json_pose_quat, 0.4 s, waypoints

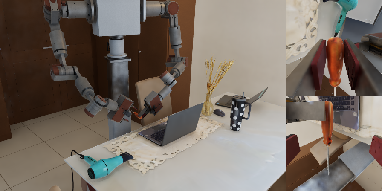R 364 -49 237, -41 72 -56, 1 -61 -79, 84. L 374 13 215, 14 -83 -55, 37 -47 80, 19. Base. Camera 1708 -579 882, -85 39 -34, 41 91 0
{"right": {"position": [0.364, -0.049, 0.237], "rotation": [0.430, -0.878, -0.095, 0.186], "gripper": 0.084}, "left": {"position": [0.374, 0.013, 0.215], "rotation": [0.476, 0.856, 0.201, -0.028], "gripper": 0.019}, "base": [0.000, 0.000, 0.000]}

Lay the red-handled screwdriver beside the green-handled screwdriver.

{"right": {"rotation": [0.429, -0.879, -0.095, 0.185]}, "left": {"gripper": 0.014}, "base": [0.003, -0.002, -0.042]}
